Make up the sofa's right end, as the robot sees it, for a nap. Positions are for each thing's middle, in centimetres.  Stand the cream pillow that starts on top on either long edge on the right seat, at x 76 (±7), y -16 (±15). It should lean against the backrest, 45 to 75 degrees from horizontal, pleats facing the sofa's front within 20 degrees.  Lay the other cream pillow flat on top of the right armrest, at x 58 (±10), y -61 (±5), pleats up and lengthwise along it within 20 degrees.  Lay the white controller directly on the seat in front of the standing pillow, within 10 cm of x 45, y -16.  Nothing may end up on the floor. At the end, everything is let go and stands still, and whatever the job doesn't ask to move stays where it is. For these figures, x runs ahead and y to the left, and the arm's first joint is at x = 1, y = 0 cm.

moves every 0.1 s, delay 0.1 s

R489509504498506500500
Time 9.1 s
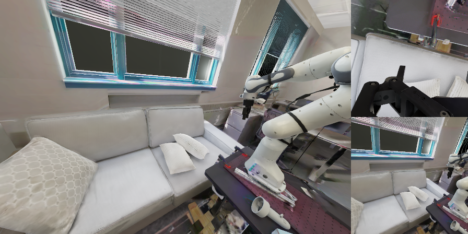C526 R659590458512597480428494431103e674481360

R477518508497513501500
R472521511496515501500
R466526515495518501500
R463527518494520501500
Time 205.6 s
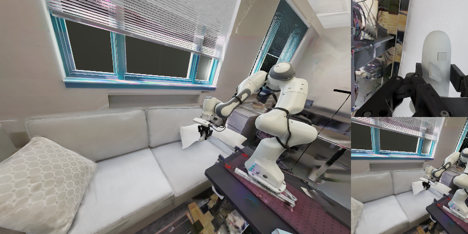C526 R579639443506599485438516577045e665498435

R529516547507507497490
R524512541507506498490
R524513541506507498490e494497497
R524514540506507498490e495499500
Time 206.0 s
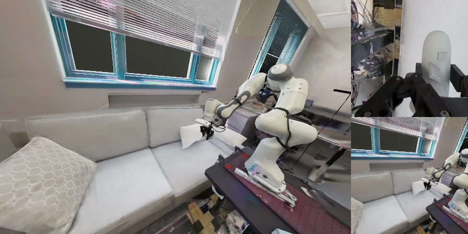C526 R588645452506599485445516582045e667500436

R527517544506508498490
R522513538506505497490
R521514538505506498490
R521516538504507498490
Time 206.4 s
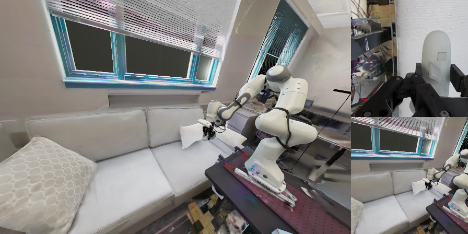C526 R596650461505599486453515587045e669501438

R523519542504508498490
R519516536504506498490e496508509
R519517537504507498490e496510510
R520518538504507498490
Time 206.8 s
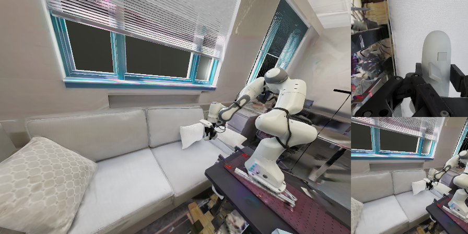C526 R603655469504599485461515591045e671504440

R522518541504507498490
R519515537504506498490
R517514534504505498490
R514513531504504498490
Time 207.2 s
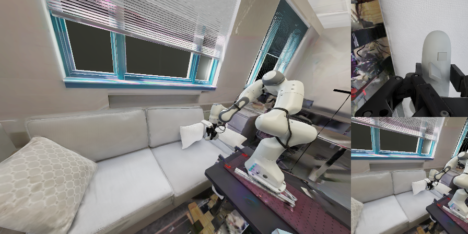C526 R610661477503599485468515594045e673508443

R513511529504504498490
R511509527504503498490
R509507524504503497490e491503505
R508505522504502497490e490501503
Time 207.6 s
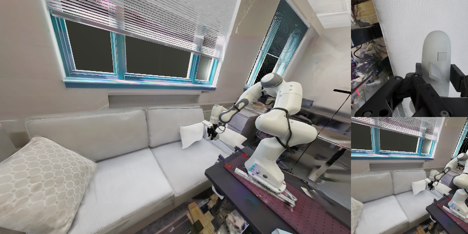C526 R614664481502599485473515595045e675512445

R507503520504501497490
R506501519503501497490
R506501518503501497490
R506501518503501498490
